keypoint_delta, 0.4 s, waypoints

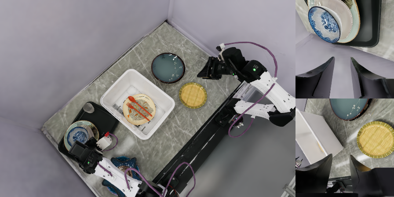R 287 862 405, -59 72 37, 80 60 9, 40. L -321 962 26, -31 90 32, 60 44 -66, 37. Camera 1119, 0 95 30, 100 0 0

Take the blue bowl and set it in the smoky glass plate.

R500500500504503500496497500 L560448459470481542484467528
